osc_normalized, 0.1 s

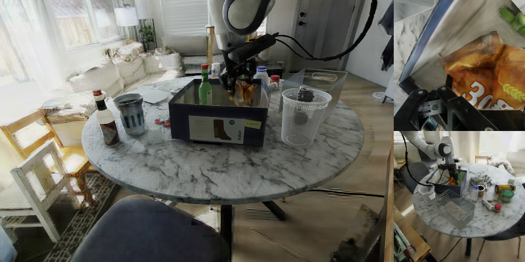R 601 -73 92, -11 -26 -96, 34 90 -28, 70. Camera 245 569 339, 59 -64 -49, -76 -65 -6

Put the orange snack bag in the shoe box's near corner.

[-0.001, 0.000, -0.034, 0.000, 0.000, 0.000, -0.58]
